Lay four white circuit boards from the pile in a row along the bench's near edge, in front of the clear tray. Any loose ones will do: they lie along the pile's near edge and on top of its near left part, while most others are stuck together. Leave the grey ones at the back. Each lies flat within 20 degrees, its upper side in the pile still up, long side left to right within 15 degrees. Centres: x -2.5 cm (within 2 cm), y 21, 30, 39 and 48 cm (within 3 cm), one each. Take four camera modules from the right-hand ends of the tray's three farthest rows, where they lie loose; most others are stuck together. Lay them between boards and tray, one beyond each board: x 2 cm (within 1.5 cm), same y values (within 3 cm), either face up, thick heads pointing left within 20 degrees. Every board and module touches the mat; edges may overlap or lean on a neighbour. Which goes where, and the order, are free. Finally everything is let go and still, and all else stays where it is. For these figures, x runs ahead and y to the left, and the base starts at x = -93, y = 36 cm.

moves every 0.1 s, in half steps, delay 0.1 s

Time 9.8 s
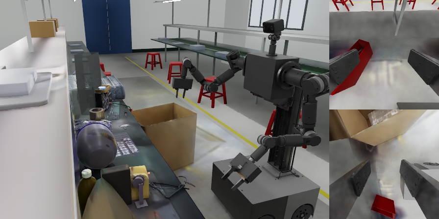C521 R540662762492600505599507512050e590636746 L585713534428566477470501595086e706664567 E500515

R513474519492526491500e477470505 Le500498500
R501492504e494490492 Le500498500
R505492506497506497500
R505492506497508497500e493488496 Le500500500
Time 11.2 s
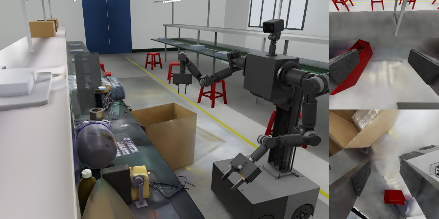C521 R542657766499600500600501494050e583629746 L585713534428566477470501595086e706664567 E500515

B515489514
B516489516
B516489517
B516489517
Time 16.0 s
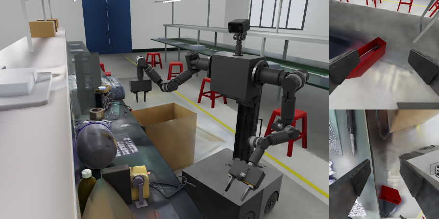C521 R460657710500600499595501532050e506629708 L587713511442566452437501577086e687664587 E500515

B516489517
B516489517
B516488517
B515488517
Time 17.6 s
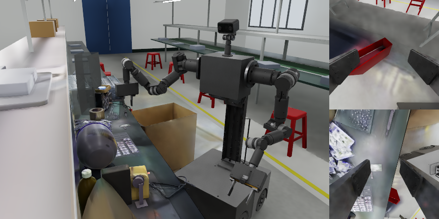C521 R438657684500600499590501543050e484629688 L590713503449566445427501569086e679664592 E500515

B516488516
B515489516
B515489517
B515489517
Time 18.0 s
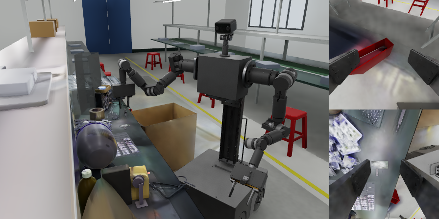C521 R434657678500600499589501546050e480629683 L590713502451566444425501566086e677664593 E500515

B515488517
B516488517
B516488517
B516488517
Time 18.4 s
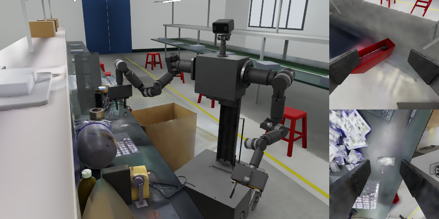C521 R429657671500600499587501549050e475629678 L591713500452566442423501564086e675664594 E500515

B515488517
B515488517
B515488516
B515488517
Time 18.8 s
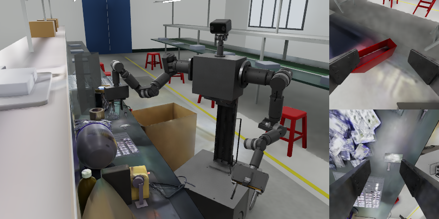C521 R425657664500600499586501552050e470629672 L592713498454566440421501561086e673664595 E500515

B516488517
B515489517
B516489517
B515489517
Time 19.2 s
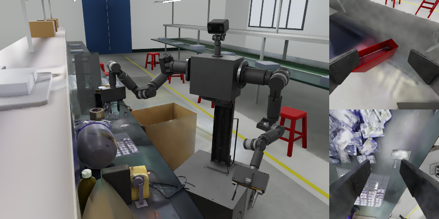C521 R420657657500600499584501554050e465629667 L593713496456566439419501559086e671664595 E500515

B516489517
B516489516
B516489517
B516489517
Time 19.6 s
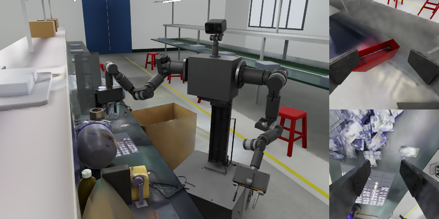C521 R416657649500600499582501557050e461629660 L594713495458566437417501556086e668664597 E500515

B516489517
B516489517
B516489516
B516489516
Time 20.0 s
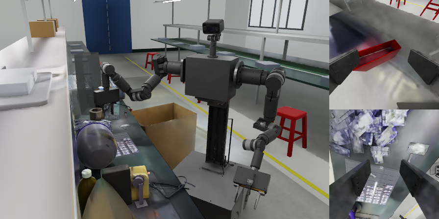C521 R412657642500600499580501560049e456629654 L595713493461566436415501553086e666664597 E500515

B516489517
B516489517
B512492512
B508495507
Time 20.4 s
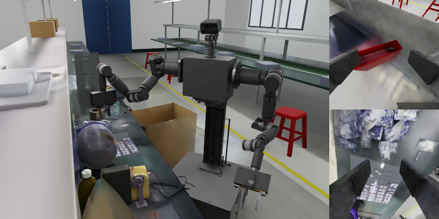C521 R409657635500600499578501562049e453629649 L596713492462566435414501551086e664664598 E500515

B504498504
hold
hold
hold
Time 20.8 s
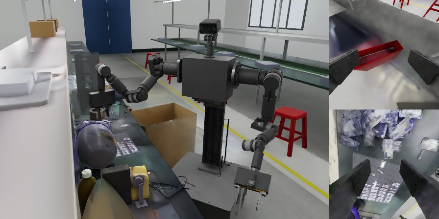C521 R408657633500600499578501563049e452629647 L597713491463566435413501550086e664664598 E499516

hold
hold
E285667
E285667
E332620
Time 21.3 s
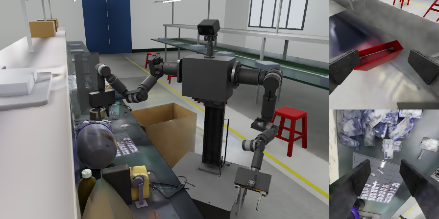C521 R408657633500600499578501563049e452629647 L597713491463566435413501550086e664664598 E482531

E402549
E475509
hold
hold
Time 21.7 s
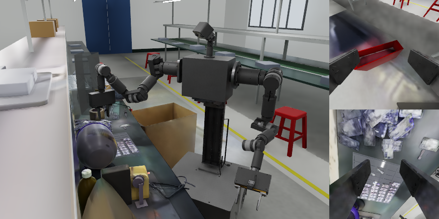C521 R408657633500600499578501563049e452629647 L597713491463566435413501550086e664664598 E457549

R511512504500492500500
R522524509500486500500
R519542508502490501500
R513556504502494501500
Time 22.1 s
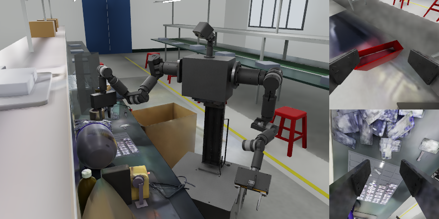C521 R411662634500600500574501567049e455633649 L597713491463566435413501550086e664664598 E457549

R508560502
R502562501
R500548500
R502534501
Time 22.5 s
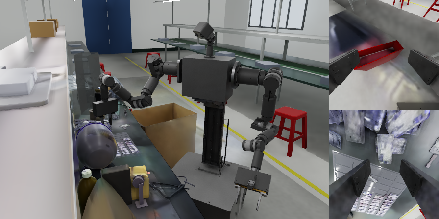C521 R412675635499600500573500569049e459640652 L597713491463566435413501550086e664664598 E457549

R500518500
R500504500
hold
hold
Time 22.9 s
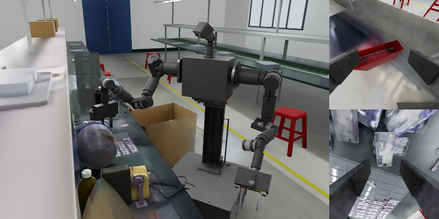C521 R412677635499600500573500569049e461643654 L597713491463566435413501550086e664664598 E457549

R501518496
R504538495498498499500
R503542497
R501538498
R503520499500500500478
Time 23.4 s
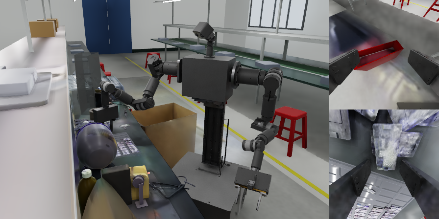C521 R412684633499600499572501569049e463645655 L597713491463566435413501550086e664664598 E457549

R502504501500500500478
R500500500500500500492
R500498500500500500492
R500488500500500500492
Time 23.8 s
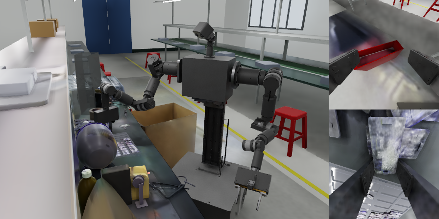C521 R412686634500600500572501569036e464646656 L597713491463566435413501550086e664664598 E457549

R500478500
R500470500e484490499
R500466500e482488498
R499480502
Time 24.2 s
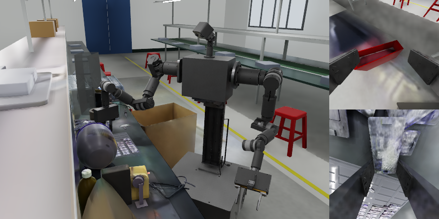C521 R413681634500600500572500569036e462644655 L597713491463566435413501550086e664664598 E457549

R498494499
hold
hold
R514498490500502500490
R528498477501504498490
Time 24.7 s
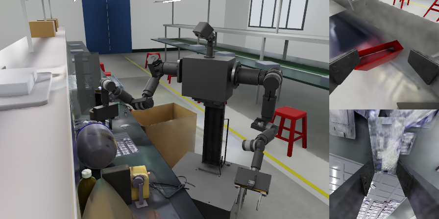C521 R413680633500600499573501569036e463643654 L597713491463566435413501550086e664664598 E457549

R549498457499506497490
R566496441496510499490
R583496427494512498490
R594498418495512496490
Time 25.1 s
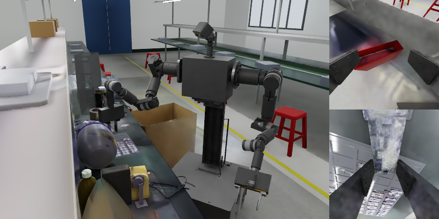C521 R427679621502600497578501563036e472643649 L597713491463566435413501550086e664664598 E457549

R597498415495512496490e558494480
R597496415497514497490e552494487
R597496417497512497490
R598496415494512498490
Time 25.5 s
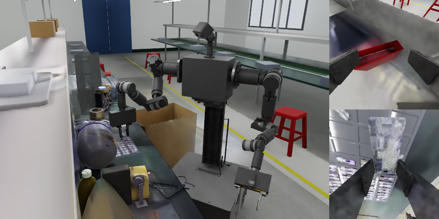C521 R445678604503600494584501554036e482641645 L597713491463566435413501550086e664664598 E457549

R596498414494512498490
R597498417495512496490
R596496419495512496490
R594496418497510497490
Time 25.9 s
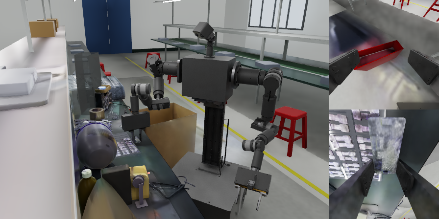C521 R470678584505599489591500542036e484639643 L597713491463566435413501550086e664664598 E457549

R591498422497512497490
R586496424494512498490
R566512443496508499490
R544526459498506499490
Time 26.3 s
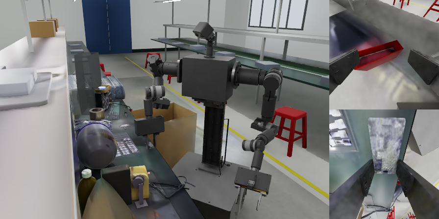C521 R486678569505599486594500535036e483634640 L597713491463566435413501550086e664664598 E457549

R523530480
R505532497
R500518500500500500514e475500507
R500504500500500500510e466492502
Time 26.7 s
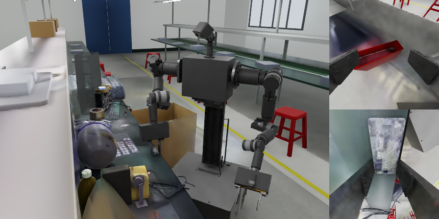C521 R491685565506599485594499533045e483633639 L597713491463566435413501550086e664664598 E457549

R496500501
hold
hold
hold
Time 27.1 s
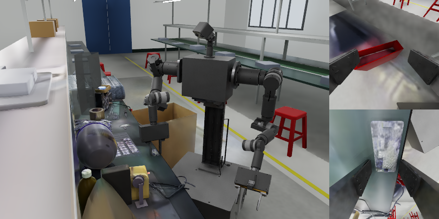C521 R491685565506599485594500533046e479632639 L597713491463566435413501550086e664664598 E457549

R500478500
R500458500
R468458528502494501540
R439462556503490503540e436506524
R413478578503490503516e420518542
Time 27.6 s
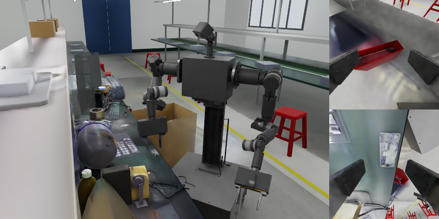C521 R485676571505599486593500537086e473632642 L597713491463566435413501550086e664664598 E457549

R398492592505488504500
R397494594505488504500
R399494594506488502500
R397494595506490502500
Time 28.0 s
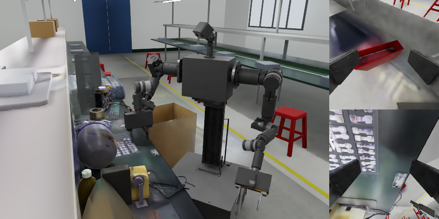C521 R463674591504599490589501546086e457637653 L597713491463566435413501550086e664664598 E457549

R397494595505488504500
R397494594505488504500
R399494594504490501500e452504567
R399494594503490503500e453500569
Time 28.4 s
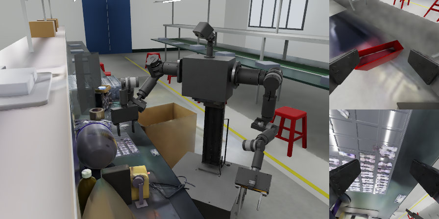C521 R443673609503600494584501554086e446638665 L597713491463566435413501550086e664664598 E457549

R399494594505488504500
R399492594506488502500
R399492594505490504500
R416498581505492504500
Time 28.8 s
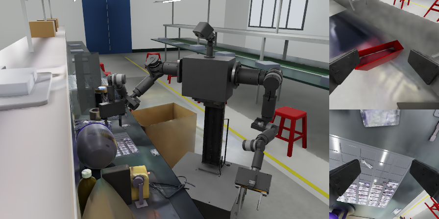C521 R421672629501600497578501562086e436637681 L598713491463566435413501550086e664664598 E457549

R431506566504492501500
R461520536
R488532511
R499520502
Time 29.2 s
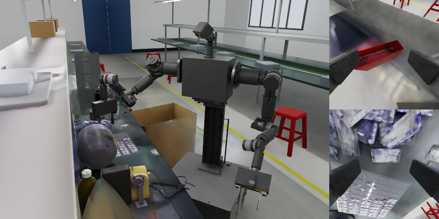C521 R409676640501600499575500566086e432635692 L597713491463566435413501550086e664664598 E457549

R499504502
hold
hold
R497518501
R494538505
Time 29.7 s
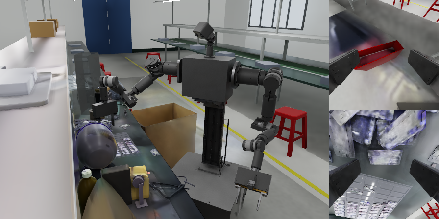C521 R409678641501600499575500566086e433636693 L597713491463566435413501550086e664664598 E457549

R496540505
R499538502
R502520501501500503477
R502504501499500502477
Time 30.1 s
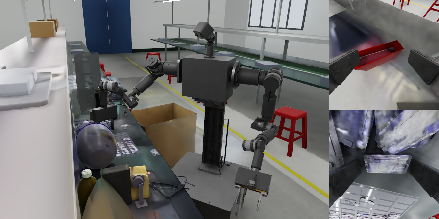C521 R409686641500600499575500566079e434638696 L597713491463566435413501550086e664664598 E457549

R500500500500500500492
R500498500500500500492
R500488500500500500492
R499478502
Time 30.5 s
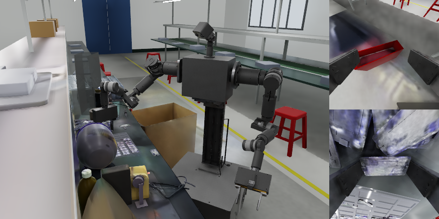C521 R409686641500600500575500566072e435638696 L597713491463566435413501550086e664664598 E457549

R500470500
R500466500
R498478499
R499494497
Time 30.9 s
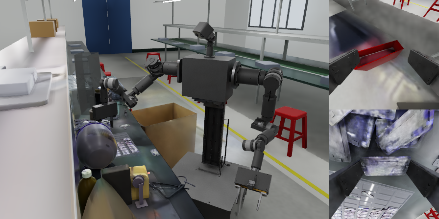C521 R409680641500600500575501566072e433637694 L597713491463566435413501550086e664664598 E457549

hold
hold
R517498499501490498490
R535498496499482496490
R561498492498466493490
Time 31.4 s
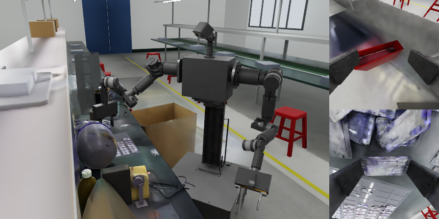C521 R412679641501600499571500570072e434637694 L597713491463566435413501550086e664664598 E457549

R585496491499452491490
R604496488499442489490
R620496485497432489490
R624496484498430487490
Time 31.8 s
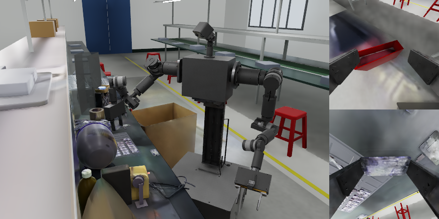C521 R431678639508600500540497592072e437640692 L597713491463566435413501550086e664664598 E457549

R624496486498430487490
R617496486498434487490
R611498486497436489490
R578512491499454491490
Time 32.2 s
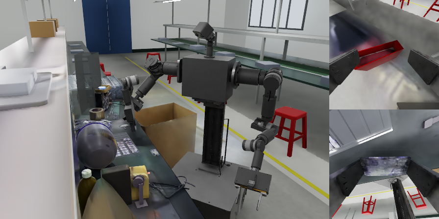C521 R460678636517598505481498598072e442643685 L597713491463566435413501550086e664664598 E457549

R550524495500472494490e503500497
R524530497501486498490e496498511
R504532499500494500490
R499516502500498500514
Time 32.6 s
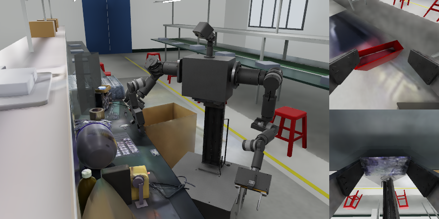C521 R467683634518598507468499595072e443644683 L597713491463566435413501550086e664664598 E457549

R499502502500500500509
hold
hold
hold
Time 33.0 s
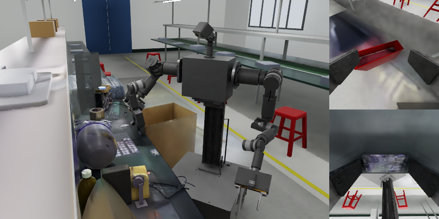C521 R467685635519598508467499594081e443644685 L597713491463566435413501550086e664664598 E457549

hold
R500480500500502500500
R500460500
R461456511503510509505
R423458524505520516505
R395468534507526519500
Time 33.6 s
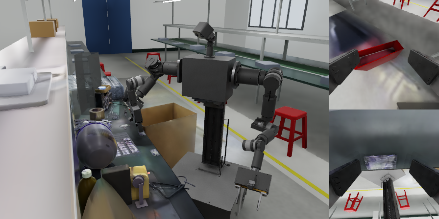C521 R461677637514599509473495596085e440641683 L597713491463566435413501550086e664664598 E457549

R376480541508530521500e448454547
R369482543508532521500e448448551
R371480544508530521500
R374480542509530524500
